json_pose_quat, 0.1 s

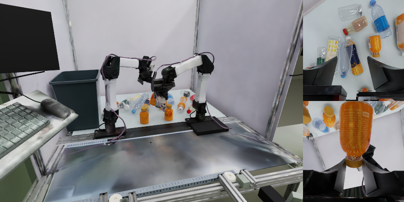R 121 -36 230, 79 13 -59, 4 96 27, 39. L 332 -4 219, 69 -36 -63, -53 -84 -10, 81. Camera -994 251 608, 91 -19 -37, -22 -98 -2
{"right": {"position": [0.121, -0.036, 0.230], "rotation": [0.436, 0.075, 0.890, 0.113], "gripper": 0.039}, "left": {"position": [0.332, -0.004, 0.219], "rotation": [0.075, 0.862, -0.271, 0.421], "gripper": 0.081}}

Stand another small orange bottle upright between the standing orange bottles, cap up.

{"right": {"position": [0.107, -0.025, 0.224], "rotation": [0.447, -0.051, 0.891, 0.065], "gripper": 0.000}, "left": {"position": [0.337, -0.043, 0.194], "rotation": [0.097, 0.856, -0.241, 0.447]}}
